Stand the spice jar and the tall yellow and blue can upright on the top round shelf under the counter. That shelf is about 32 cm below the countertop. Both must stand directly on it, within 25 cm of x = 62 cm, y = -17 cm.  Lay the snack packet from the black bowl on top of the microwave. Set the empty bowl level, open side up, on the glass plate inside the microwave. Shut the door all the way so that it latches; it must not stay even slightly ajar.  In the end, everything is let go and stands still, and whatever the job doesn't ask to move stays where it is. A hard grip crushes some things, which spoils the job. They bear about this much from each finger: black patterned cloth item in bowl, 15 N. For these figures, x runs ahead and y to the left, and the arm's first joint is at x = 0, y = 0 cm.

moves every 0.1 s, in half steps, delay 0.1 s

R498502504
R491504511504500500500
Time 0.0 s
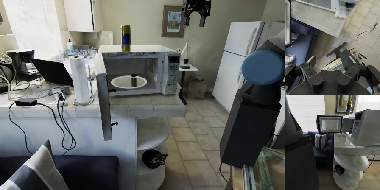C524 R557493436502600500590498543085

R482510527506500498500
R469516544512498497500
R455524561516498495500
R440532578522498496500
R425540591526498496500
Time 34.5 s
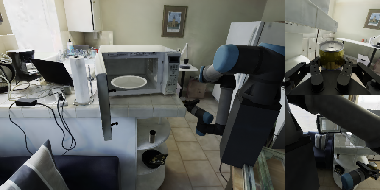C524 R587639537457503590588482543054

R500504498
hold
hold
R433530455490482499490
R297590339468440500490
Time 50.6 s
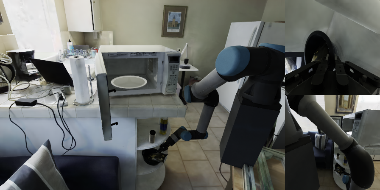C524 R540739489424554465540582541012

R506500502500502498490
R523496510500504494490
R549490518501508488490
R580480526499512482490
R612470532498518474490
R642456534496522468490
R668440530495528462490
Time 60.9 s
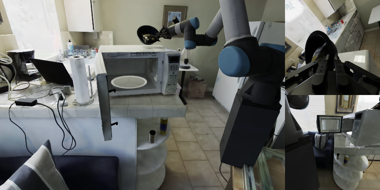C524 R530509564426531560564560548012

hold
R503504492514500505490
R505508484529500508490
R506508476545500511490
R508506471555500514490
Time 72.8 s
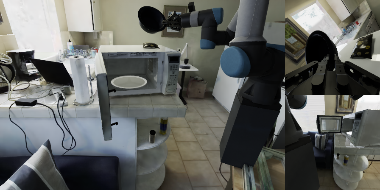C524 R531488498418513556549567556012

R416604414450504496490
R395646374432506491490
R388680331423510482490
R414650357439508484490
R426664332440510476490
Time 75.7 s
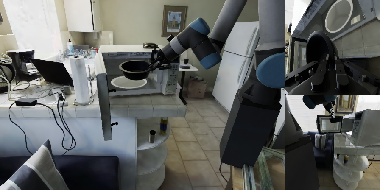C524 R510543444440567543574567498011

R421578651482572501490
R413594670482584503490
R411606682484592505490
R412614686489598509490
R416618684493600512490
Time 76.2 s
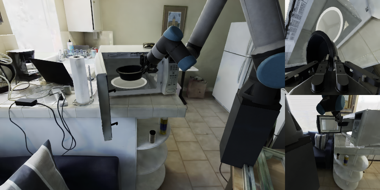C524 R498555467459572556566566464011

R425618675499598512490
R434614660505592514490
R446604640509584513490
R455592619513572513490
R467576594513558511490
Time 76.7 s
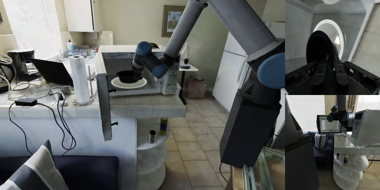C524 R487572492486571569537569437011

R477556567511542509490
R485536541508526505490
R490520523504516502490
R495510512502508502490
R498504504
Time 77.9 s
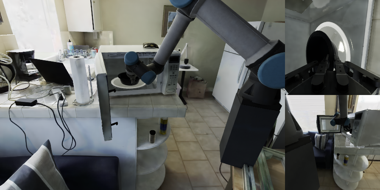C524 R484581503499567574519573435011

R500508500
R500506500
R500506498500500500524
R500506498500500498524
R500506498500500498524
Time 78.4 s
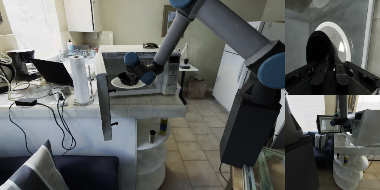C524 R484581503499566575519574435011

R502506498498500498524
R502504498498500500517
hold
hold
hold
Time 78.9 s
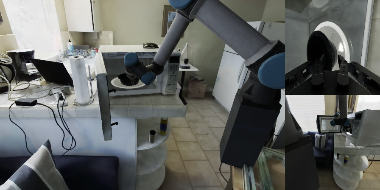C524 R484582502499567575519573435035

hold
hold
hold
R500496502
R500496502
R500496502
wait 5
R491490485502496500500
R468462444502490500500
R437418375504480500500
R409368293504470502500
R421384314504472502500
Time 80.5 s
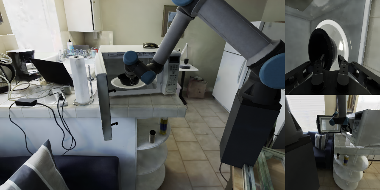C524 R480578497496566575521574436036

R418348247504464502500
R442384303504472502500
R447348231504462502500
R465382289504470502500
R481344214504460504500
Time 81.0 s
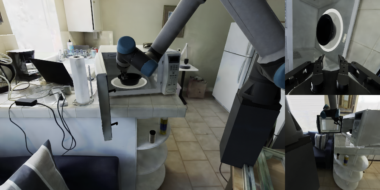C524 R469557464483564574530575442036

R492380275504470502500
R517344204504458504500
R521382271504468504500
R553352213504458506500
R550388279504468504500
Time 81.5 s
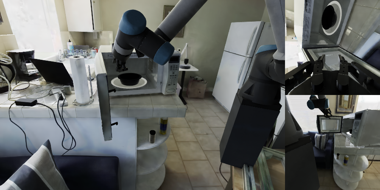C524 R468536425468562571538577450036

R585364235504458506500
R573398299502468504500
R607380267502462506500
R587410326502470504500
R614398308502466504500
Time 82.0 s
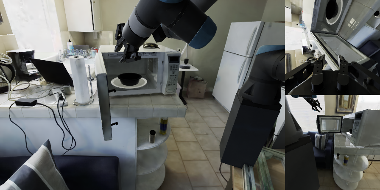C524 R478517390453560565545579458036

R632398313502464504500
R637404323502464504500
R619424358502470504500
R585450406502478504500
R552472444502488502500
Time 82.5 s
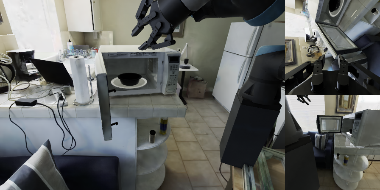C524 R496503364441558556549581467036

R528488470500494500500
R515496485
R507500492
R504502494
R502502496
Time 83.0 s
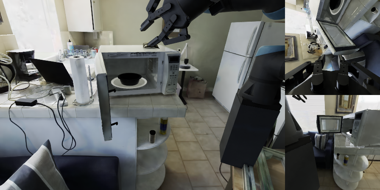C524 R501500359439558554549581469036

R500502496
hold
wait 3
R492502499
R476506498498504500500
R450516496494510496500
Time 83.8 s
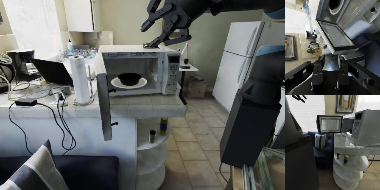C524 R501500358439558553550581469036

R422528494488520493500
R392540496483528489500
R368554500479538486500
R349568505477546482500
R337582514475554480500
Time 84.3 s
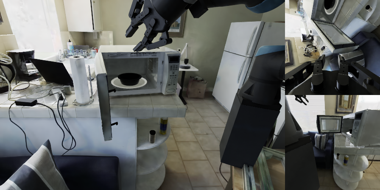C524 R489505357447564555549576459036

R334596526475562480500
R337606538476568478500
R348614549478574478500
R361618560480576478500
R381618568483578479500
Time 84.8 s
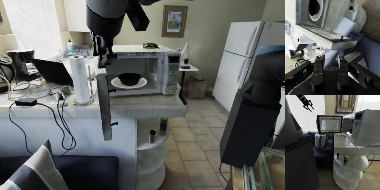C524 R464518361473576559540565435036

R398614573487576479500
R418608574491572481500
R439598572495566484500
R455584565497558486500
R468570556499548488500
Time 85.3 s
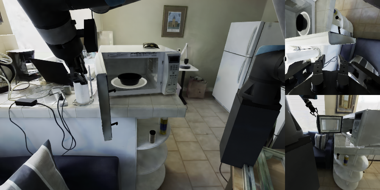C524 R450535370504581558518557420036

R479552543499536490500
R488534529500524494500
R493522520500514496500
R497512512500508498500
R497508508
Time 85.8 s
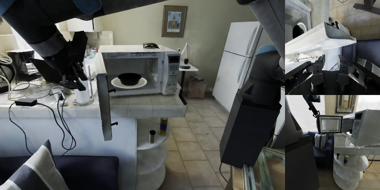C524 R447542376517581556506556417036

R498506506
R498506506
R498504506
R500504504
hold
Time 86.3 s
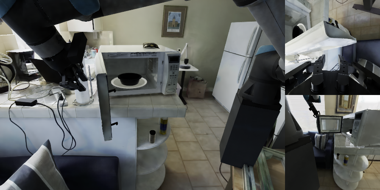C524 R446542376518581556505556417036

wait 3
R504498502
R511496513
R524492528
R539486547500502502500
R559482564
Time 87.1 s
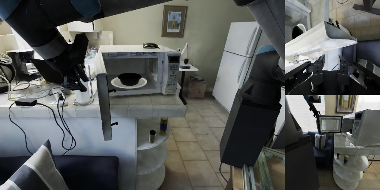C524 R448543378519581555505556417036

R580478580502504506500
R601478594502504506500
R625478603502506506500
R645482609502506506500
R665486608502506506500
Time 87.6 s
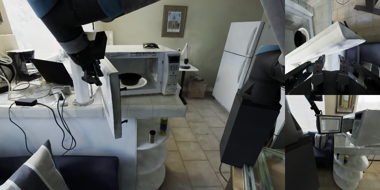C524 R460541390518581555502556417036

R679490605503506508500
R689496600503506508500
R694500590504506506500
R693504580504504506500
R682506567504504506500
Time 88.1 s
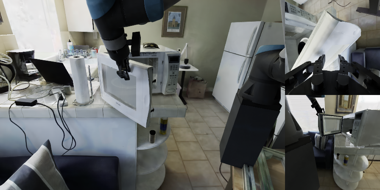C524 R486541405518581556497557418036

R664508556502504504500
R637508542
R602506529
R565502519
R537498511
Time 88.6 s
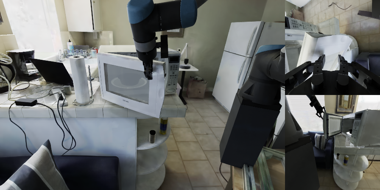C524 R509543413517581556495557418036

R520496505
R510496503
R504496502
R502496502
R500496502
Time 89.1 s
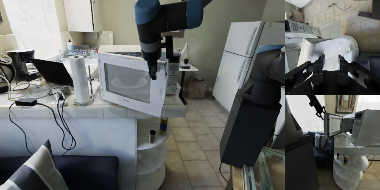C524 R513543414517581556495557418036

hold
hold
hold
R497502514500500502500
R496504554500502504500
R498508614498504506500
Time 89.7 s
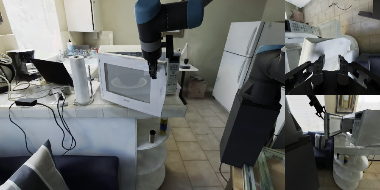C524 R513542415517581556494557418036

R505510679495506508500
R521510738497506510500
R522508700497506508500
R542504724499506508500
R565500733503506508500
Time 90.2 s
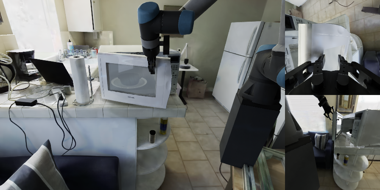C524 R514543440515583554490556418036

R585496741505506508500
R573494688506504506500
R576492664508504505500
R561494621506504502500
R544496581
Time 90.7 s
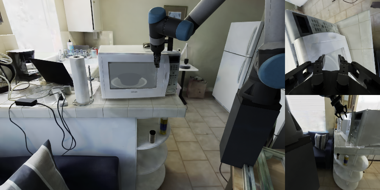C524 R524543472513582556486558420036

R528498550
R518500529
R509500515
R505500508
R505502508
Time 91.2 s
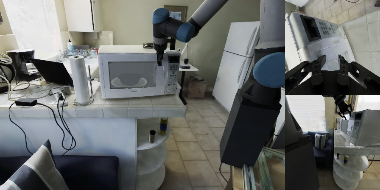C524 R527542479513581557485559420036

R505502508
R505502508
R505502508
R505502508
R503502508
R505502508
R503502508
R503502508
R494492468
R480472390
R477462350
R478466364
R485474401
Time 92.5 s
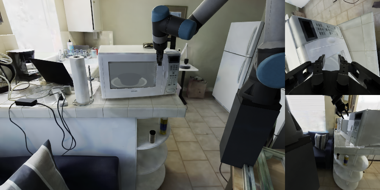C524 R526540470514581557485559420036

R492484443
R494492471
R495496486
R497498492
R496498496
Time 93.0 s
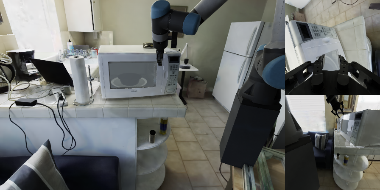C524 R525537460514581557485559421036

hold
hold
hold
hold
hold
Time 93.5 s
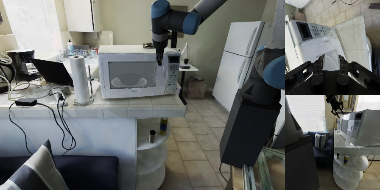C524 R525537460514581557485559421036

hold
hold
hold
hold
hold
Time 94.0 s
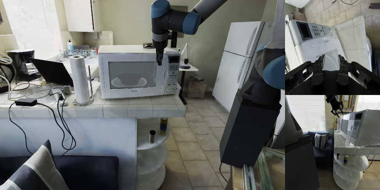C524 R525537460514581557485559421036

hold
hold
hold
hold
hold
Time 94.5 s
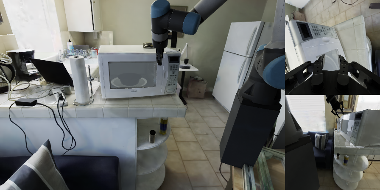C524 R525537460514581557485559421036

done
